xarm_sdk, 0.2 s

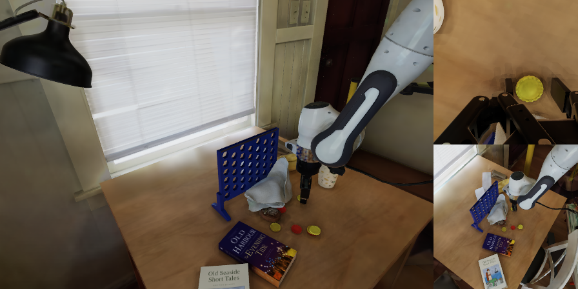R 486 -206 15, 0 0 -100, -12 99 0, 49. Camera 444 526 605, 41 -78 -47, -90 -43 -6
arm.set_servo_cartesian([486.5, -205.5, 14.7, -179.8, -0.3, -172.9])
arm.set_gripper_position(467)

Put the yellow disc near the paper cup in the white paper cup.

arm.set_servo_cartesian([489.4, -206.5, 13.8, -179.8, -0.3, -172.8])
